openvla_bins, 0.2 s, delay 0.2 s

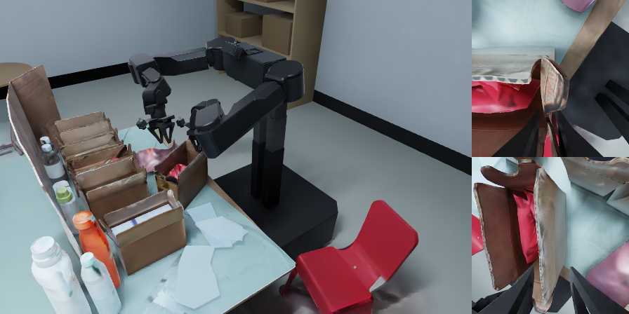R -272 -64 1249, 18 94 30, -85 0 52, 38. L -152 -37 1336, -12 82 56, 43 -47 78, 19. Base. Camera 893, 0 -83 -56

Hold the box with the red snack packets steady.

129 144 138 130 131 124 97 125 109 114 124 123 139 0 128 128 129
